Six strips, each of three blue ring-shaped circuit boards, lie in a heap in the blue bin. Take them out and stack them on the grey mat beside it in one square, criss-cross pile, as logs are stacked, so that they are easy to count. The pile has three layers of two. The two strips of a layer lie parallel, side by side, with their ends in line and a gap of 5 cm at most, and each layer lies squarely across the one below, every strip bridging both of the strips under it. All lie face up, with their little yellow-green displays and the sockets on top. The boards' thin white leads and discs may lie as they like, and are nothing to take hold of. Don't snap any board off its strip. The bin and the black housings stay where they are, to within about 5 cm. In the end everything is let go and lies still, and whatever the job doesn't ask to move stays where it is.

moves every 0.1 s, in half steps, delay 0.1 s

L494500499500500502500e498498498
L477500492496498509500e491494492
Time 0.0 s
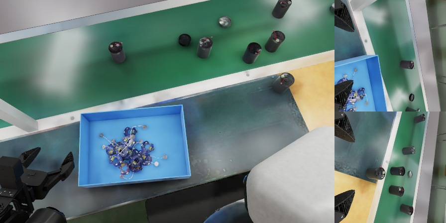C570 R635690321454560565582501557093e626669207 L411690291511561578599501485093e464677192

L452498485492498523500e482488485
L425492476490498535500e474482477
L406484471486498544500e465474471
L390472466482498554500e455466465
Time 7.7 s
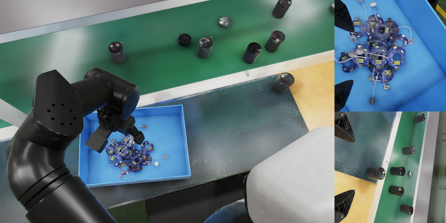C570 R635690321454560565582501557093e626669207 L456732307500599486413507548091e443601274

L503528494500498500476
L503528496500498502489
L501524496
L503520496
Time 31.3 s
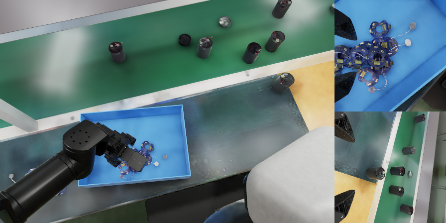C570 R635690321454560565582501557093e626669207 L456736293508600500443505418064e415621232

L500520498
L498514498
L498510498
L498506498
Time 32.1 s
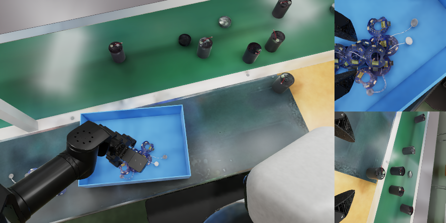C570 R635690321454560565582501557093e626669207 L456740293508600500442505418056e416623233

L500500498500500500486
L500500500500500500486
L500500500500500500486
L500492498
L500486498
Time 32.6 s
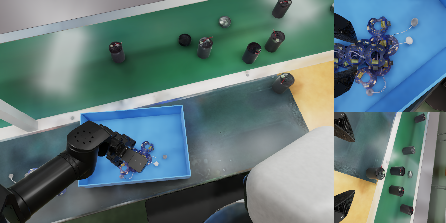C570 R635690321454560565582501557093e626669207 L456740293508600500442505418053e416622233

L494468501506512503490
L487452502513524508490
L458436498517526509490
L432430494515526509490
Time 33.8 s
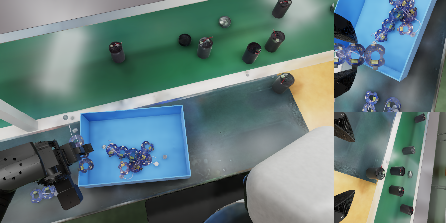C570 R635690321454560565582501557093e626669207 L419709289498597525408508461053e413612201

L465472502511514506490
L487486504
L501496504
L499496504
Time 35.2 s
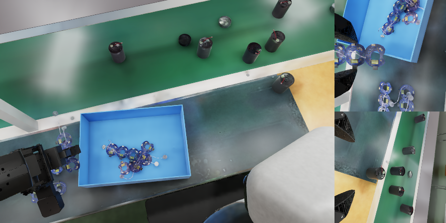C570 R635690321454560565582501557093e626669207 L412704290497595532405507470053e413612197

L447554492490498498490e493500537
L434568482488500498490e494502546
L426576472486500497490e493506552
L418582461482498499490e496510556
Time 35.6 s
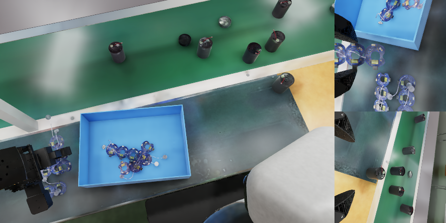C570 R635690321454560565582501557093e626669207 L401715289499596527405508469053e412612204

L415580452480500498490e497512562
L417574444480502498490e499516561
L422566437480500498490e502520555
L431556434480500498490e505522552
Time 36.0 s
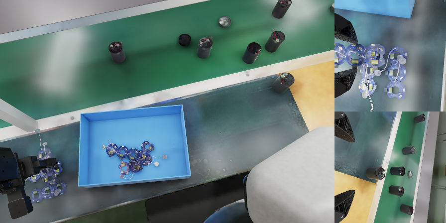C570 R635690321454560565582501557093e626669207 L384729280501599516405506469053e412615215

L440544438480502498490e506522546
L453532447484502499490e507520538
L467520457488500500490e506516525
L479512472492500501490e503510515
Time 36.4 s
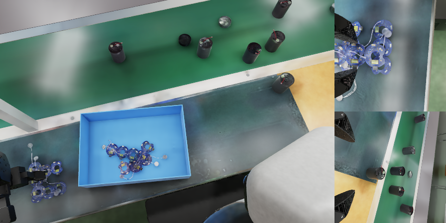C570 R635690321454560565582501557093e626669207 L374736269503600505405504469053e413618224

L492506486e503506509
L501504496
L501502496
hold
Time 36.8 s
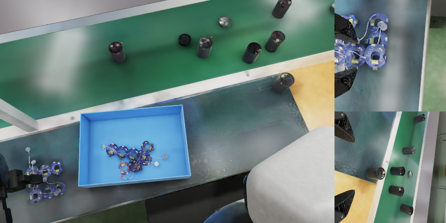C570 R635690321454560565582501557093e626669207 L372738266503600502405503469053e413620225

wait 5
L500510500
L500520500
L502520502
L502516498
L500512500
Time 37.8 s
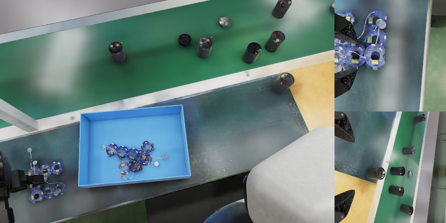C570 R635690321454560565582501557093e626669207 L372741266503600502405503469053e414621227

L500508500
L500504500500498498514
L502502500500498498512
L500502500500500500510
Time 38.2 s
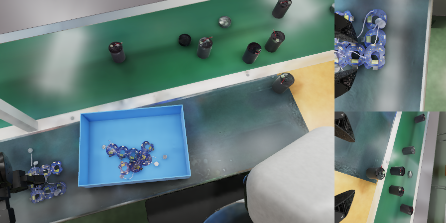C570 R635690321454560565582501557093e626669207 L372742266503600502405504469057e414622228

hold
hold
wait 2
L500490502
L500480502
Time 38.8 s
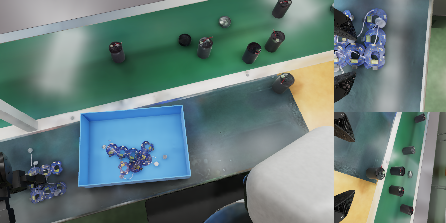C570 R635690321454560565582501557093e626669207 L372742266503600502405504469063e414622228

L517460509500482500500
L534448516500466500500
L558440537501462496500
L572436542501462496500
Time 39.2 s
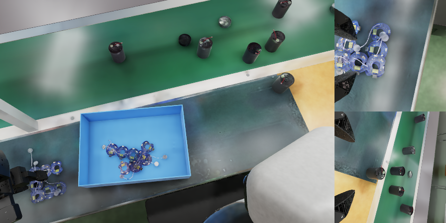C570 R635690321454560565582501557093e626669207 L377735268503600501411503454063e413619224

L577434545500462498500
L576436538500460498500
L576438538500462498500
L579440537498462498500
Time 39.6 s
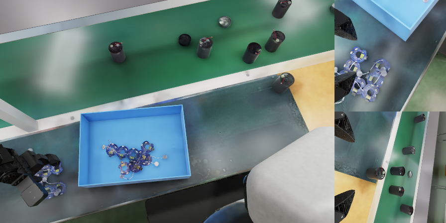C570 R635690321454560565582501557093e626669207 L393722276504600501429503430063e412615216

L580440539500462498500
L582438539500462498500
L585438538500464498500
L586436540500464498500
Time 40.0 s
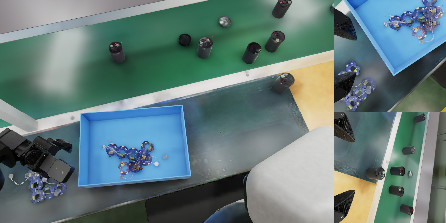C570 R635690321454560565582501557093e626669207 L409711284505600500452503412063e412613208

L573446534501464496500
L558456529500464498500
L528476515500478500500
L511488508
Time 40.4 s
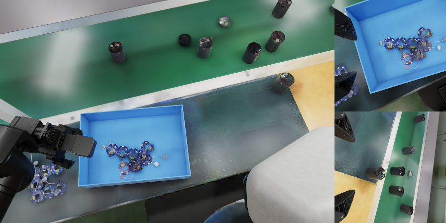C570 R635690321454560565582501557093e626669207 L422701290506600501476502403063e412612207

L500496502
L500496502
L498496502
L498496502
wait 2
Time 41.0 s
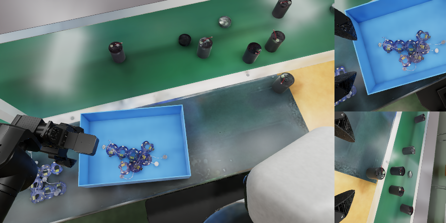C570 R635690321454560565582501557093e626669207 L423701290506600501477503403063e412612208

L506520509e499504514
L528572525498498498500e499516549
L556634537e501534586
L578672530496498499500e510552601
L581666513e516560590
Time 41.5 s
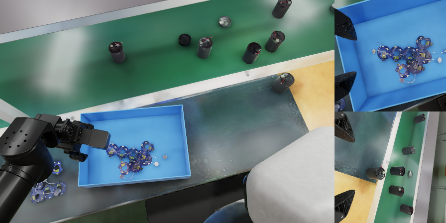C570 R635690321454560565582501557093e626669207 L430717297507600503480504402063e412616217

L560618497e516548560
L526554492e509522526
L504514499
hold
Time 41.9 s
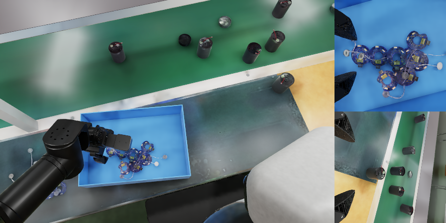C570 R635690321454560565582501557093e626669207 L439736298507600501480502402063e414623228

hold
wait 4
L500510500
L500518498498502502500
L503522494494502501500
